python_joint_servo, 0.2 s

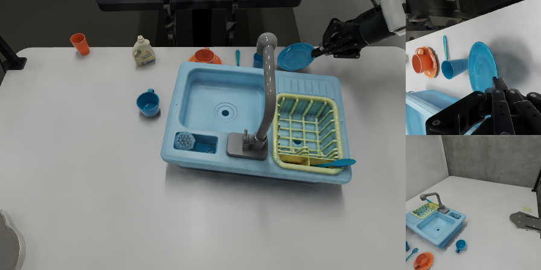R joints 41 48 5 -104 -23 113 78, 369 284 84, -18 -62 -77, 18 75 -64, 2. Camera 867 -19 590, -46 0 -89, 1 100 0
arm.servo_j([0.722, 0.830, 0.087, -1.818, -0.399, 1.967, 1.356])
arm.gripper.move(0.002)

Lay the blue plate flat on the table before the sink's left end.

arm.servo_j([0.748, 1.051, 0.068, -1.550, -0.365, 1.838, 1.387])
arm.gripper.move(0.000)
